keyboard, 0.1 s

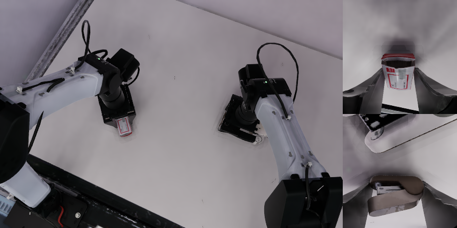R 178 745 225, 1 100 -3, -38 -2 -92, 66. L -143 736 221, -1 100 -1, 96 1 28, 37. Camera 759, 1 95 31, 100 -1 0

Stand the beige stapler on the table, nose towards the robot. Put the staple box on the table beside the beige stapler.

R> a5 r1 s3 q2 x4 L> a2 r5 e3 x4
